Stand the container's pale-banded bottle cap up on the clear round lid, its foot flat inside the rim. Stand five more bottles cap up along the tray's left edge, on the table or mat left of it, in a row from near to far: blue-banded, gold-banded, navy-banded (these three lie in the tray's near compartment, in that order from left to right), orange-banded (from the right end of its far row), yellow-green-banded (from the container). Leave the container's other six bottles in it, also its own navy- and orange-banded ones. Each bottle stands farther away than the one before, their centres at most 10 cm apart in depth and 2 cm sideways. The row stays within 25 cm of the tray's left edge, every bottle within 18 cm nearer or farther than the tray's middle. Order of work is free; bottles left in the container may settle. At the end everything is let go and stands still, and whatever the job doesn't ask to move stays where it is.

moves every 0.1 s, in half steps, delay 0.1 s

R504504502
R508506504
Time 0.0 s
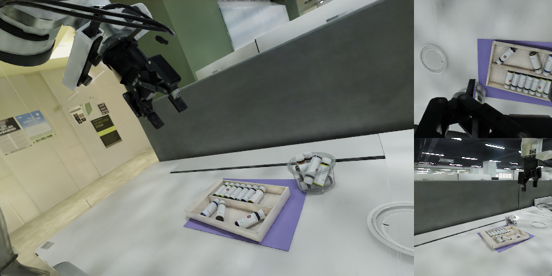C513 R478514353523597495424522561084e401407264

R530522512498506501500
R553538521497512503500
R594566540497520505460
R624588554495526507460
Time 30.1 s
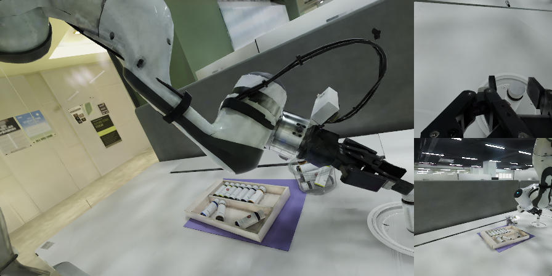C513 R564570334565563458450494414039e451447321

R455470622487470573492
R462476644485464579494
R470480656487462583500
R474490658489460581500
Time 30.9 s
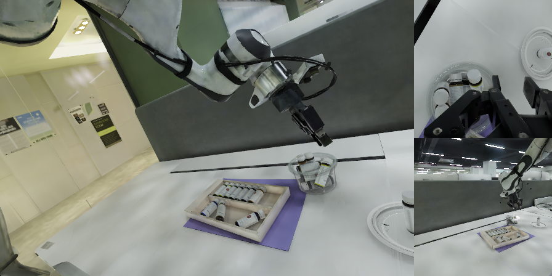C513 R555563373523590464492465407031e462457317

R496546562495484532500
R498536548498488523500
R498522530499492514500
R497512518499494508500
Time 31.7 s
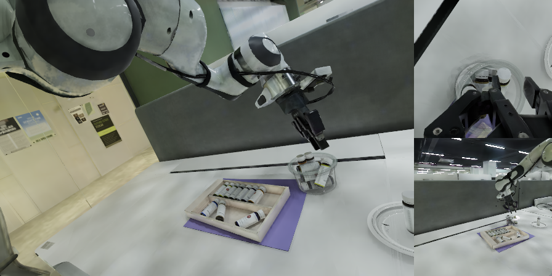C513 R556568380514592464501464407031e466475321

R485502504497496505500
R490502503
R496502501
hold
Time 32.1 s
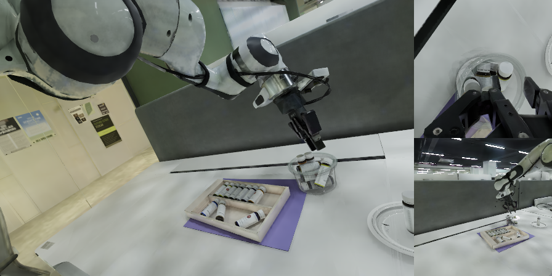C513 R554569381512592463504463407031e465476322

R503500497
R505498496
R503498497
R503498497
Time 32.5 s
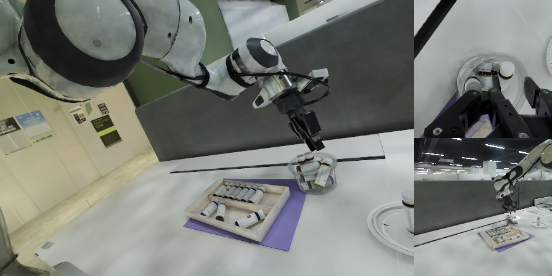C513 R554569381512592463504463407031e465477322

hold
hold
hold
hold
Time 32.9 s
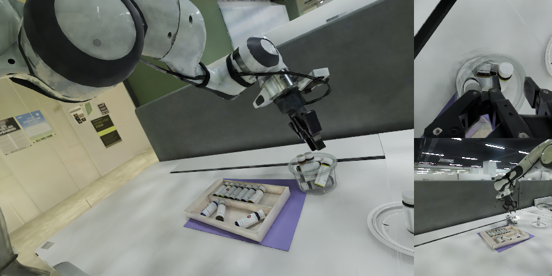C513 R554569381513592463504462407031e465477322

hold
R497506497502496499500
R498510494503492497500
R498516491505488496500
R497516484503488495500
R497516477502490496500
R496514473499492496500
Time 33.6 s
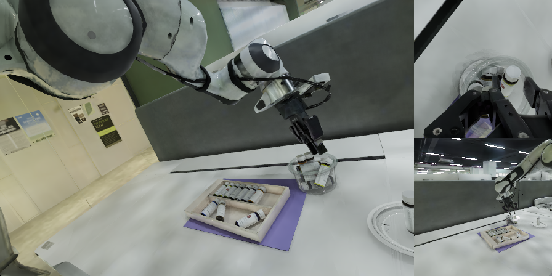C513 R555573381515593466507464407031e465476322

R496516473499494496500
R497518474
R497520477
R498520478
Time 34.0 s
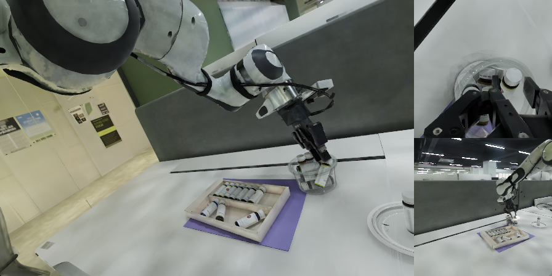C513 R555578378515593466509464407031e466474321

R499514483
R497514487
R496512488
R496512488
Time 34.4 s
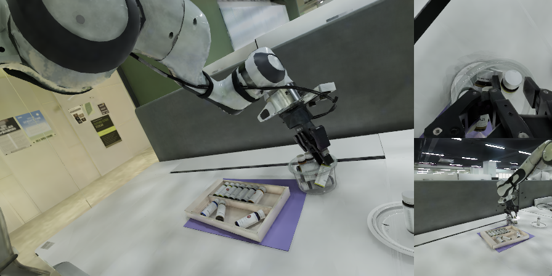C513 R555579378516593465509464407031e466474320

R496510488
R496510488
R497508487500500497469
R494506487500500497469
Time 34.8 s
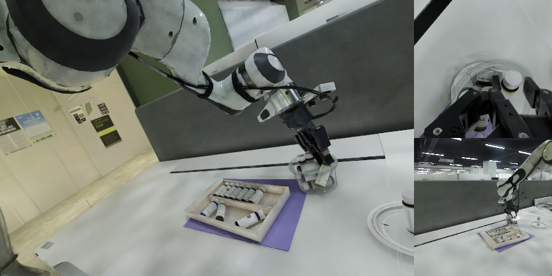C513 R555579378517593466509464407029e466473320

R490504488500502500473
R487504490498502501478
R483502488498502501478
R480500488497502503478
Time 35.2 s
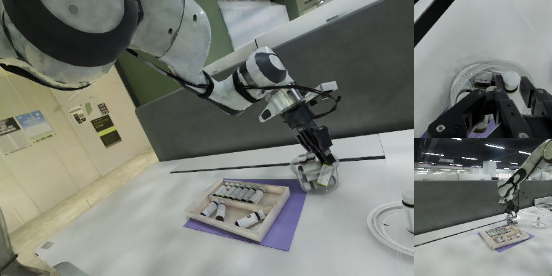C513 R556578377518593467510465407022e466472320

R475486482495504504490
R468470477492504506490
R470440478492504506490
R470414478492504506490
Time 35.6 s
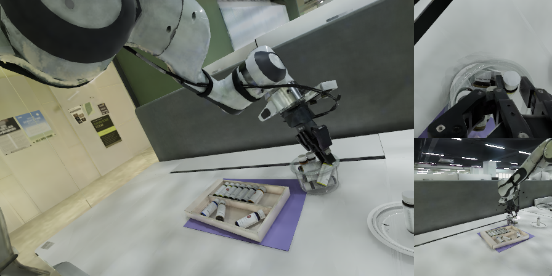C513 R556576376517592466509464407022e466470319

R471398483494502505490
R470392486495502507490
R469416484495500507490
R469442484496500508490
